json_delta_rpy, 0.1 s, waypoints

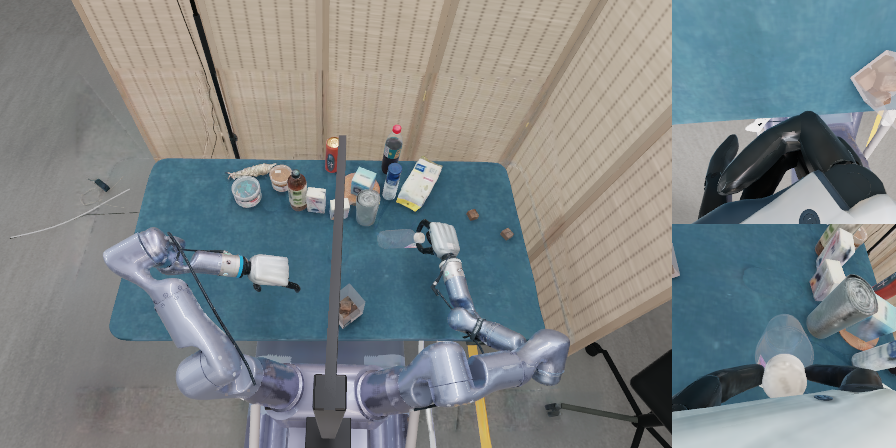R 458 -249 183, 30 66 -68, 92 -3 38, 31, tips -10 97 113, -24 125 139, -27 79 86, -39 82 70, -56 79 65. L 272 163 187, -24 -4 -97, -1 -100 5, 95, tips 14 76 133, 26 159 138, 30 80 88, 41 82 68, 57 79 64. Camera -136 0 1289, 50 0 -87, 4 -100 2

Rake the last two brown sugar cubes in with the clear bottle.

{"right": {"position": {"x": 2.2, "y": -43.4, "z": -0.8}, "rotation": {"roll": 5.7, "pitch": 0.1, "yaw": -7.4}, "grip": 0.00, "thumb": {"thumb_x": 0.0, "thumb_y": -0.1, "thumb_z": 0.1}, "index": {"index_x": 0.0, "index_y": -0.1, "index_z": 0.0}}, "left": {"position": {"x": 0.2, "y": -0.9, "z": 0.1}, "rotation": {"roll": 0.1, "pitch": 0.3, "yaw": 0.1}, "grip": 1.00, "thumb": {"thumb_x": -0.1, "thumb_y": 0.6, "thumb_z": -0.3}, "index": {"index_x": 0.1, "index_y": -0.7, "index_z": 0.2}}}
